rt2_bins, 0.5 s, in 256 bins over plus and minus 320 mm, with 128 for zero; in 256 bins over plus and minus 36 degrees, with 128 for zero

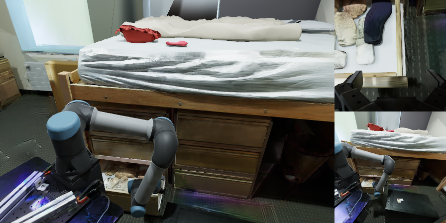R 425 -115 283, 41 29 -86, 38 -92 -13, 85. Camera -354 -686 1432, 75 46 -48, 52 -85 0

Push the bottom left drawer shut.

0 121 130 127 133 128 128 1
